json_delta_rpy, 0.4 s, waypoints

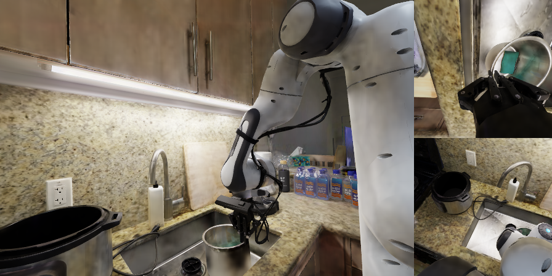R 392 -147 160, 0 -1 -100, 100 2 0, 9. Camera 35 401 541, 70 -71 1, -71 -70 -3

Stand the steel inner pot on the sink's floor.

{"arm": {"position": {"x": -22.5, "y": 1.0, "z": -19.0}, "rotation": {"roll": 0.5, "pitch": 0.3, "yaw": -0.9}, "grip": 0.01}}
